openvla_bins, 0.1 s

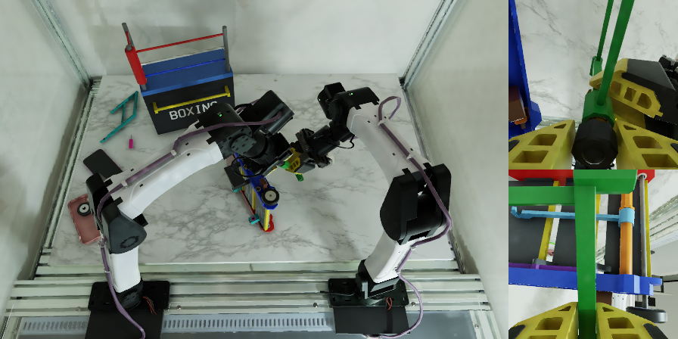R 85 -9 855, -71 52 47, 37 85 -38, 10. L 58 -19 805, 42 22 88, 75 -63 -20, 25. Camera 946, 1 -50 -87

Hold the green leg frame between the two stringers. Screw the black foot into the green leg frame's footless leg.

127 128 128 128 128 128 0 128 128 128 128 128 128 57
